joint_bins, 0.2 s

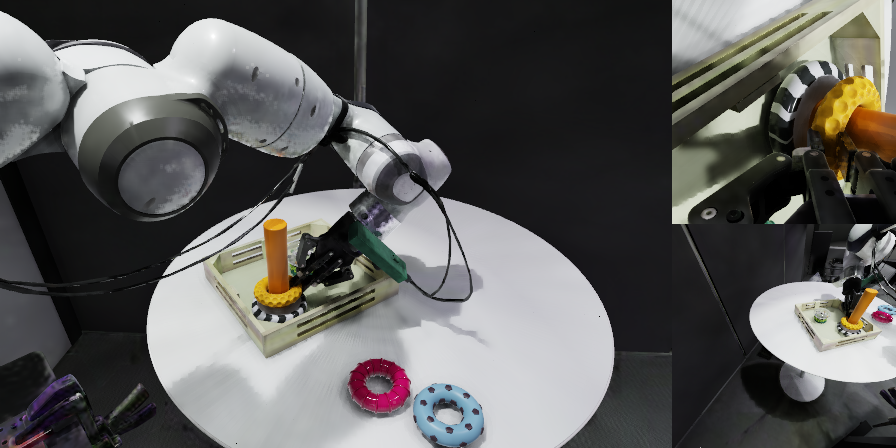R joints -13 67 14 -56 8 80 -62, 583 40 59, -63 38 -68, -58 35 74, 16. Camera 183 -475 548, 61 63 -49, 72 -70 -1

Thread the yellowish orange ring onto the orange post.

128 128 128 129 128 127 128 0
